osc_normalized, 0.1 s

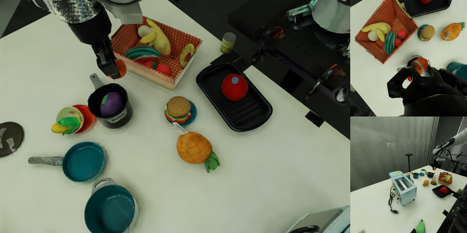R 658 -250 197, -8 8 -99, 43 90 3, 42. Camera 791 121 650, -30 -34 -89, -74 67 0

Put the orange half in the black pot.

[0.061, 0.005, -0.016, -0.005, -0.022, 0.073, 0.97]
